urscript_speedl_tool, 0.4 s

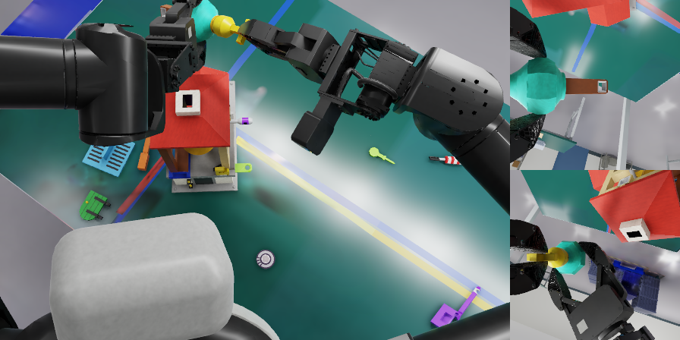R -13 689 437, -73 42 54, -50 -87 0, 10. L -92 737 493, 19 63 75, -2 -77 64, 69. Camera 1114, 0 96 29, 100 0 0

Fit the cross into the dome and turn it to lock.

speedl(in_tool([0.000, 0.000, 0.001, 0.02, 0.01, 0.93]), a=5) # right
rq_move(255) # right
speedl(in_tool([0.000, 0.001, 0.000, 0.00, 0.00, 0.00]), a=5) # left
rq_move(179) # left
